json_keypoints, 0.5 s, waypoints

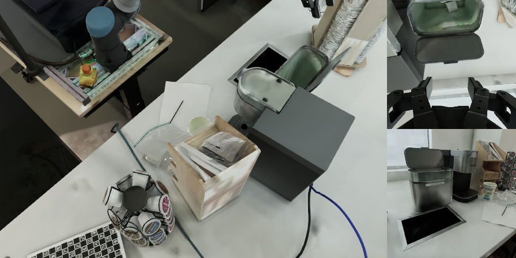R 742 273 490, 53 3 -85, 7 99 8, 52. Camera 935 -486 1105, -30 35 -89, 75 66 1
{"arm": {"points": [678.3, 269.4, 592.0, 739.6, 237.6, 487.5, 744.7, 308.7, 493.4]}}

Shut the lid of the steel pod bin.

{"arm": {"points": [808.4, 278.5, 446.8, 872.8, 242.4, 345.6, 874.1, 314.4, 346.3]}}
